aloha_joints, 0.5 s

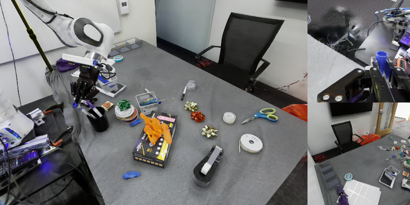R joints -29 9 20 -139 -33 99 -21, 269 -173 196, -70 -40 -59, -52 86 2, 16. Camera 255 -751 616, 41 63 -66, 81 -59 -5
[-0.509, 0.156, 0.348, -2.425, -0.583, 1.721, -0.364, 0.18]

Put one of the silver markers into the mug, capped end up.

[-0.501, 0.242, 0.344, -2.378, -0.603, 1.725, -0.302, 0.00]
